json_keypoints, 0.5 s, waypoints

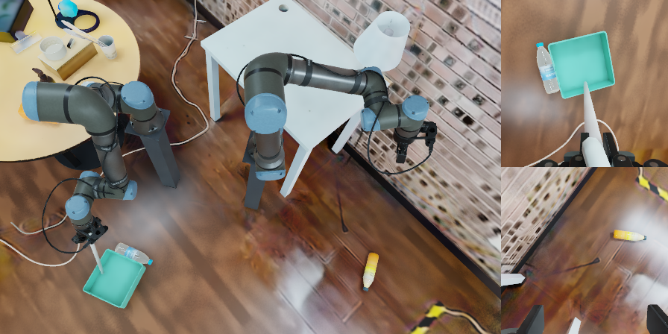R 4 -784 1041, 4 -29 -95, -100 -2 -4, 88. L -551 355 673, -20 12 -97, -90 36 23, 15. Camera -715 -295 2200, 40 4 -92, 24 -97 6
{"right": {"points": [-1.5, -748.3, 1155.1, 57.5, -782.5, 1042.6, -50.0, -784.6, 1038.4]}, "left": {"points": [-526.2, 340.9, 790.1, -566.7, 361.2, 677.6, -534.9, 348.6, 669.4]}}

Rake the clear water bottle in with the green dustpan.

{"right": {"points": [-28.9, -770.7, 1144.9, 30.5, -811.9, 1035.1, -76.7, -807.3, 1028.0]}, "left": {"points": [-519.0, 339.4, 790.5, -552.9, 357.0, 676.3, -534.5, 349.7, 671.5]}}
